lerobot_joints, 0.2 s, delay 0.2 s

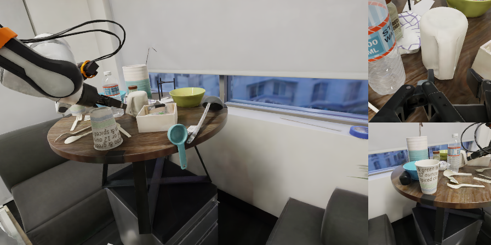R joints 21 -26 -24 -155 -150 168 -38, 490 22 74, 86 -1 -51, -1 -100 0, 49. Camera 82 -606 271, 73 57 -38, 59 -81 -7
{"j1.pos": 20.8, "j2.pos": -25.9, "j3.pos": -23.7, "j4.pos": -154.5, "j5.pos": -150.4, "j6.pos": 168.3, "j7.pos": -37.7, "grip.pos": 55}

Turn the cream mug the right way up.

{"j1.pos": 27.3, "j2.pos": -20.6, "j3.pos": -29.2, "j4.pos": -150.4, "j5.pos": -156.5, "j6.pos": 167.2, "j7.pos": -31.5, "grip.pos": 55}
